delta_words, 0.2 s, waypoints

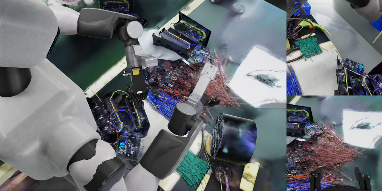R 228 807 468, 46 60 65, 83 -3 -56, 70. L -8 837 440, 14 63 -77, -92 -21 -34, 3. Camera 973, 0 87 49, 100 0 0

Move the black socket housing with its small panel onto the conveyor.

L right 4 up 4 away 4 tipaway 0 close 3
